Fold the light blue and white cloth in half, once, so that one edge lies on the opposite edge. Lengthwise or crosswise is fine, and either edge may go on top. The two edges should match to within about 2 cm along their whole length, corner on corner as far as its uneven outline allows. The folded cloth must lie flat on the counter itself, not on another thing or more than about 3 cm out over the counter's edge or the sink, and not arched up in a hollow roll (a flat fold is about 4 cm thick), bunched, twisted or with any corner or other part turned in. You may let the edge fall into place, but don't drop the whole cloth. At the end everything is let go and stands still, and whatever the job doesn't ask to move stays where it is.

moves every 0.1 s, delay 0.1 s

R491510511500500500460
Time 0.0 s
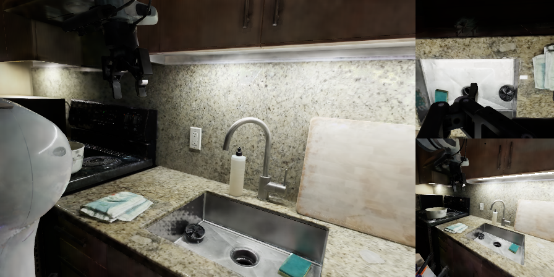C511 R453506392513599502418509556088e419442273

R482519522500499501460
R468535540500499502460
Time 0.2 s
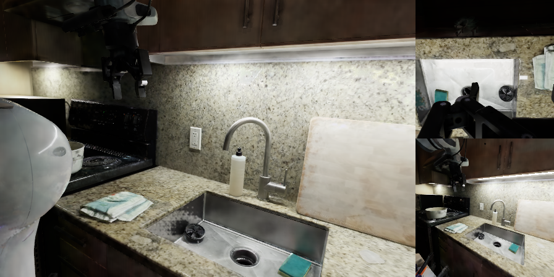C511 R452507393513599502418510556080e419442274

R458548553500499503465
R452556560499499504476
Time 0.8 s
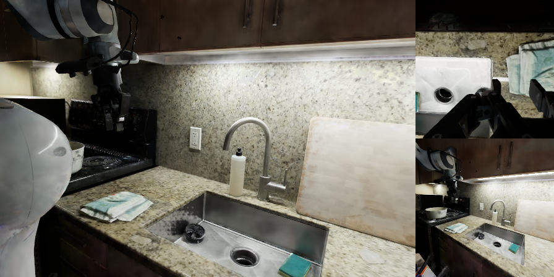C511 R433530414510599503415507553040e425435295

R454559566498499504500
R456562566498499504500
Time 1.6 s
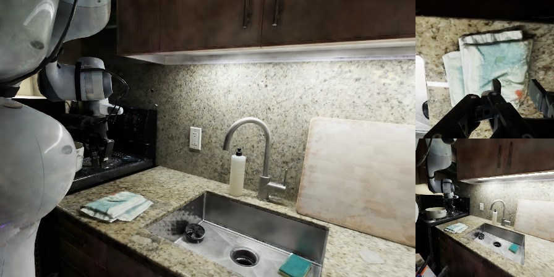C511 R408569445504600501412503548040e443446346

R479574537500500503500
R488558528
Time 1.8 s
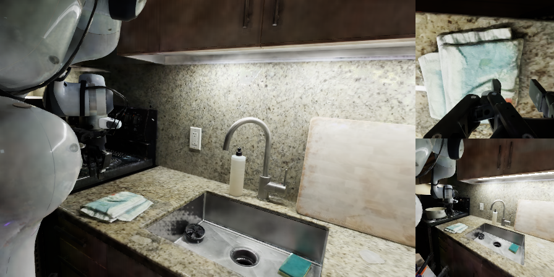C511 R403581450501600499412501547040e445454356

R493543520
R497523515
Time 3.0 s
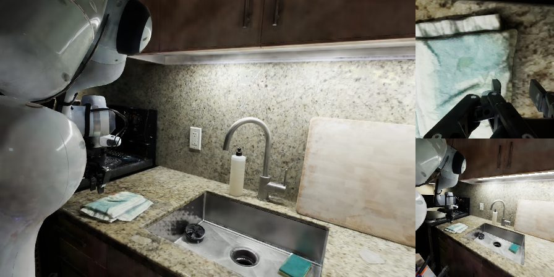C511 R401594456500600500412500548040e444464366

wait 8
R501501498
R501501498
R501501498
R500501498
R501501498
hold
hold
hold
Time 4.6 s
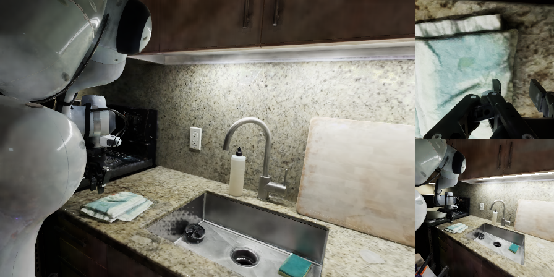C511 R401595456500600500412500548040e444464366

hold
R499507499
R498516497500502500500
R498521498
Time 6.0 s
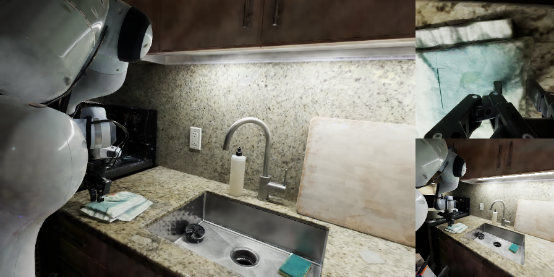C511 R402604454501600501413500549027e443467369

R494512506499500501473
R494512505499500500483
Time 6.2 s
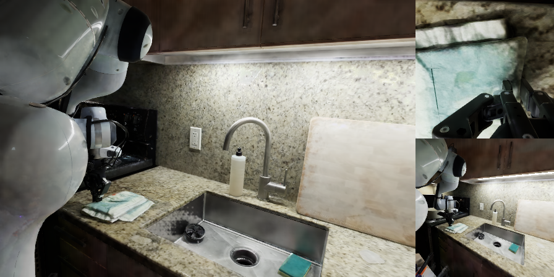C511 R402604454500600501413500549013e443467369

R495510506499500500491
R496508504499500500491
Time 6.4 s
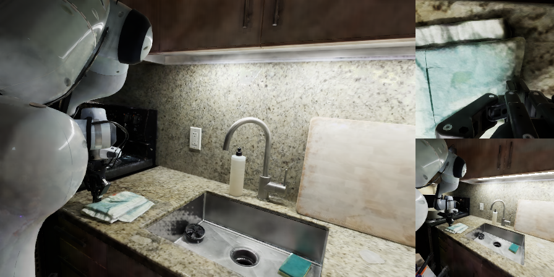C511 R401605454500600501413500549009e443468370

R497508502499500500491
R498508501
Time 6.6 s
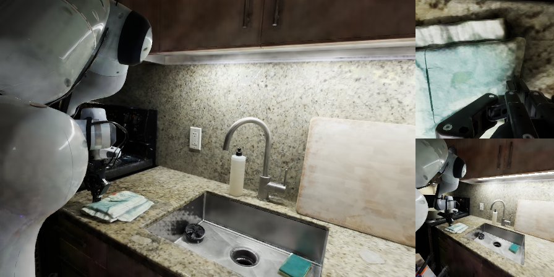C511 R401605455500600501413500549009e443469370

R498508501
R498508501
R498508501
R498508501
R498508501
R498508501
R499508501
R499508501
R499508500
R499508500
R499508500
R501492499501500503491
R503476498503500506491
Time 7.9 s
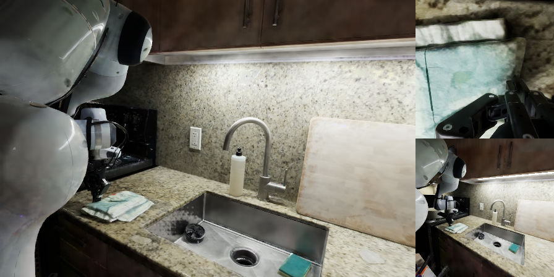C511 R401605455500600501413499549009e443469370

R507462495505500511491
R513449489506500514491
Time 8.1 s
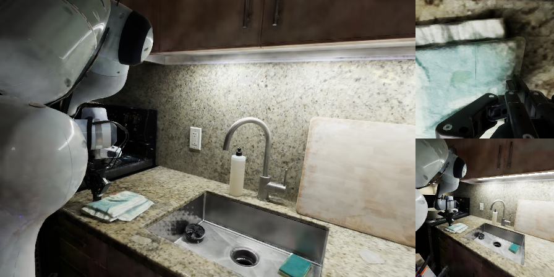C511 R400603457496600504413494550009e445467369

R522442481508499516491
R529439474509498517491
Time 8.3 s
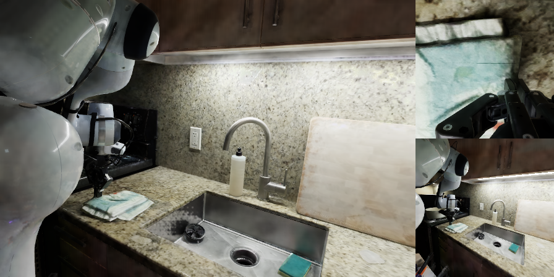C511 R401597457489599507414487550009e449464366

R537445467510498517491
R542452462511498517491
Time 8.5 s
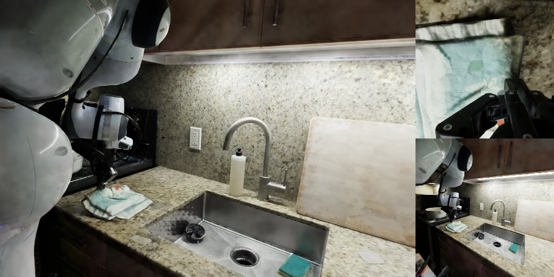C511 R405589456479597512416476549009e455459360

R547465458511498516491
R550475457511498515491
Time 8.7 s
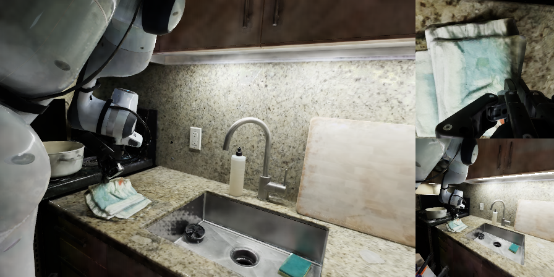C511 R411582453469594517419465548009e463455352

R551489458510498514491
R549497461510499514491
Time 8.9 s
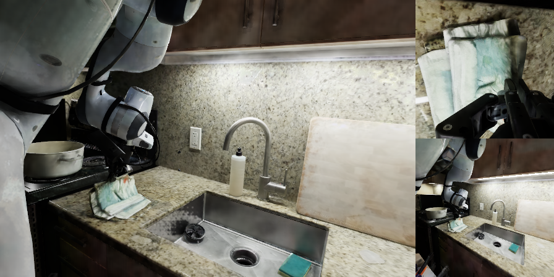C511 R420579447462590521422457546009e472453345

R542508466510499514491
R537515472510499515491
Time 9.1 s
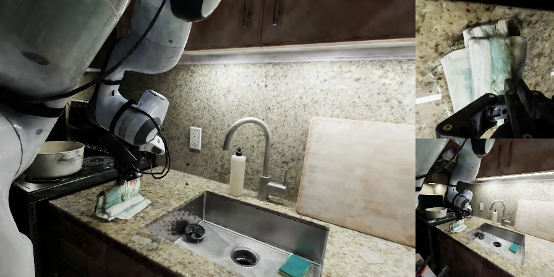C511 R429580441458587524425451544009e480453338

R529522478508498512491
R524524483507498508491
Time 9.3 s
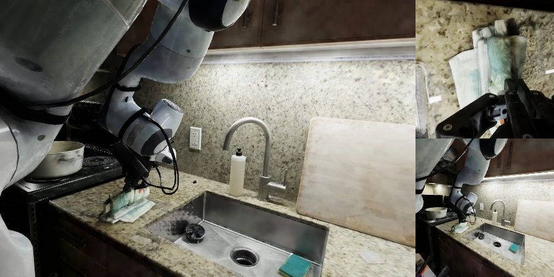C511 R436584435453584527428446543009e489457333

R518525489505498505491
R514525493504498502491
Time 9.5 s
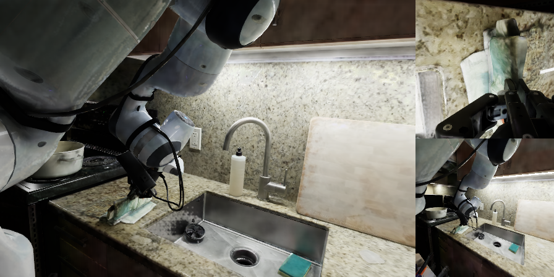C511 R441588432449581528431441542009e496462330

R509519497503498500491
R507514500503498499491
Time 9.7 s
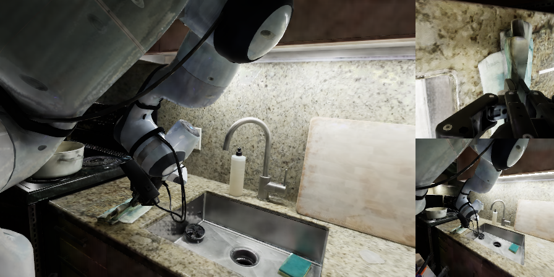C511 R443593430447580529432440542009e499466330

R504507503503498498491
R502502505503498498491
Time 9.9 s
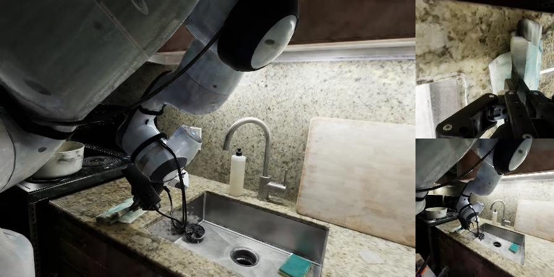C511 R443595429446579529432439542009e501468330

R502499506503498498491
R502497506502498498491
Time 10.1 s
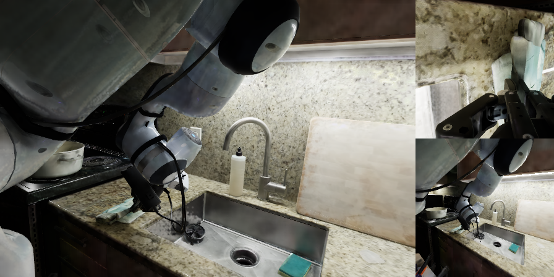C511 R443596429446579529433439541009e501468330

R503497505502498498491
R503497505502498498491
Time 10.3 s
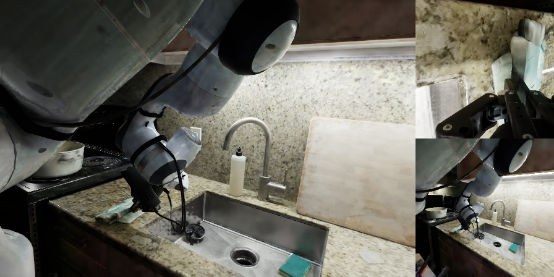C511 R443596429446579529432439541009e501468330

R503498505502498498491
R503498504
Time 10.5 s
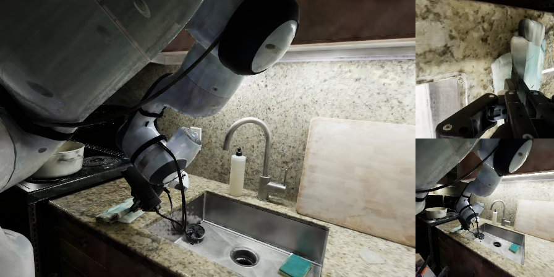C511 R443596430447579529432439540009e501468330

R502498502
hold
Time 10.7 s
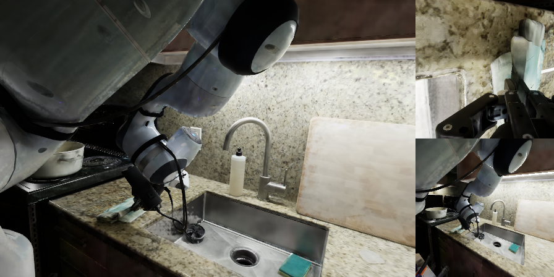C511 R444595431447579530431439539009e501468330

hold
hold
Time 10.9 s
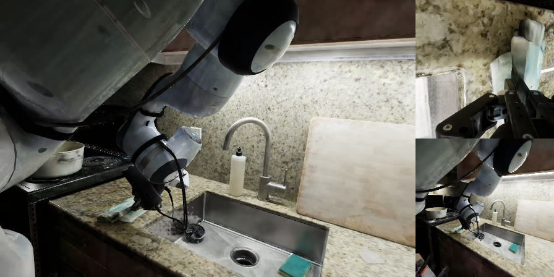C511 R444595431447579530431439539009e501468331

hold
R501500499500500499521
R501500499500500499521
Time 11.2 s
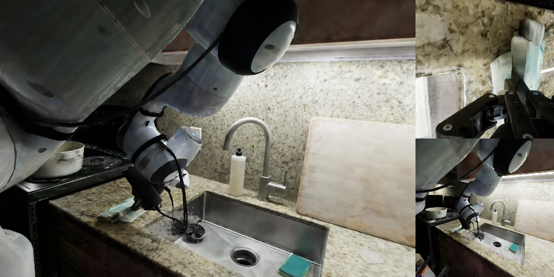C511 R444595431447579530431439539009e501468331

R501500499500500500521
R500500499499500500512
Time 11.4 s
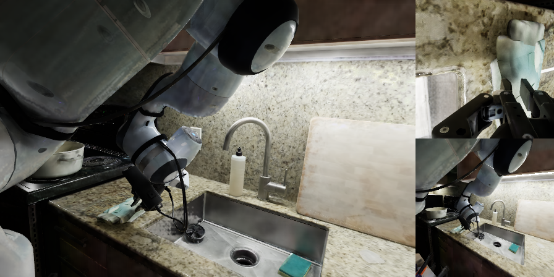C511 R444595431447579530431439539023e501468331

hold
hold
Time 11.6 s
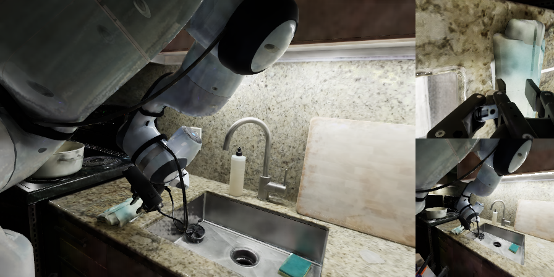C511 R444595431447579530431439538030e501468331

hold
hold
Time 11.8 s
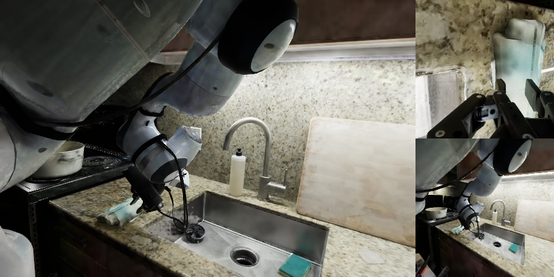C511 R444595431447579530431439538030e501468331

hold
hold
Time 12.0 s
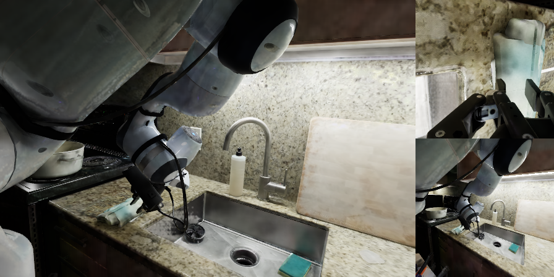C511 R444595431447579530430439538030e501468331

hold
hold
R503495496499501500515
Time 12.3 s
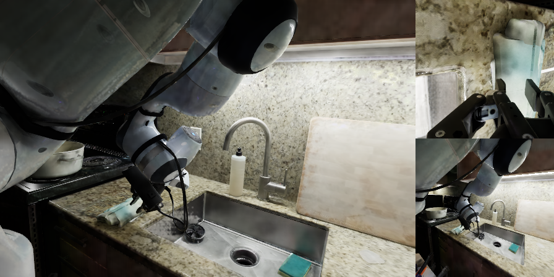C511 R444595431447579530430439538030e501468331

R507489495499501500515
R510476493497501496528
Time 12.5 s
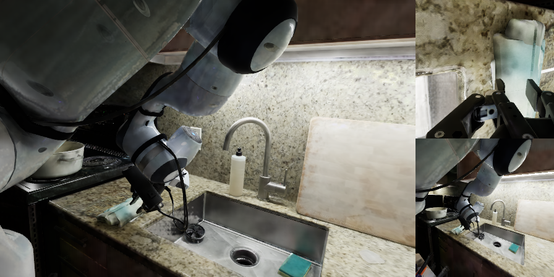C511 R444595431447580530430440538037e500468330

R511463491495501493518
R510449490493501488515
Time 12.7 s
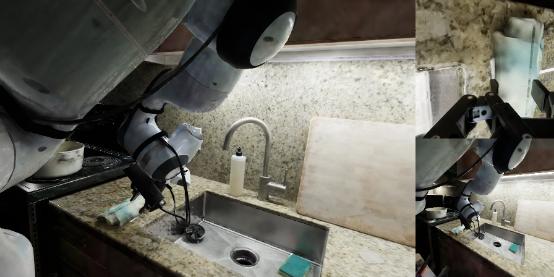C511 R445592431448580529430440539049e499465329

R508442489490501484507
R504444488489501481500
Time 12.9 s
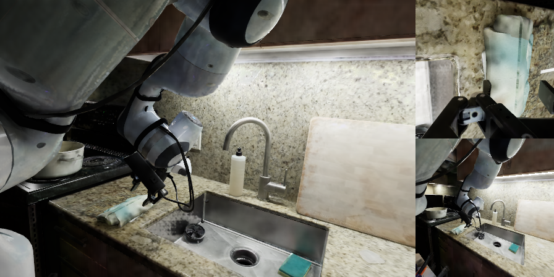C511 R446584432451583528428444540061e494459326

R503450489488501480500
R504465490490502482500
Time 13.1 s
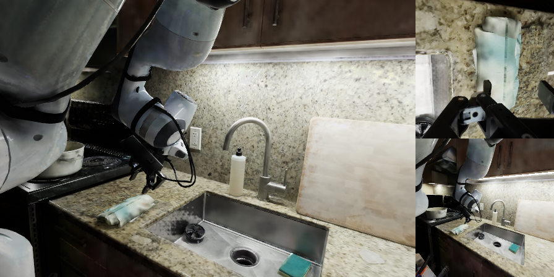C511 R445575431457587523423451542060e485450324

R506475493492502485500
R509486496495502491500
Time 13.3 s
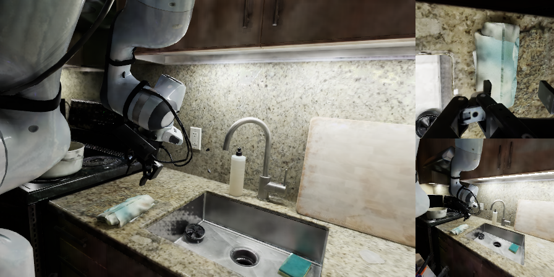C511 R444570430465592519419461544060e474444322

R510491499498502496500
R510493502
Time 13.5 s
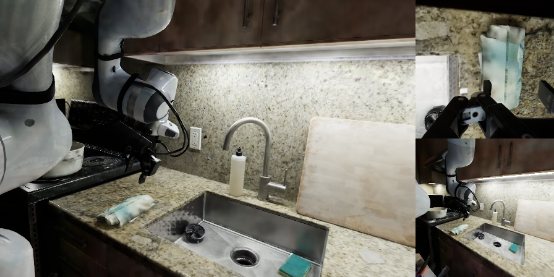C511 R444569429471595516417467545060e468441322

R507492503
R505492504501502503500
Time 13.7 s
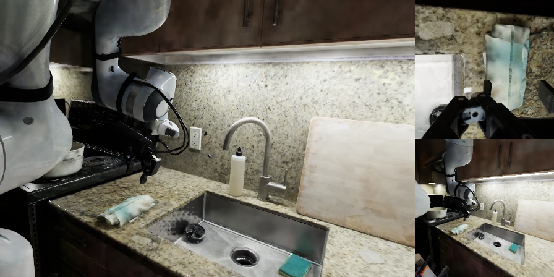C511 R445569428473595515416469545060e466440322

R503492505501501503500
R501493505
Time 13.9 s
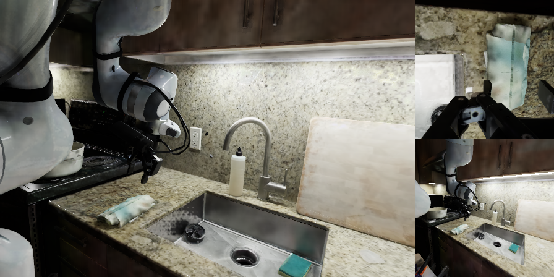C511 R446569428473595515417469546060e466440322

R499494504
R498496503
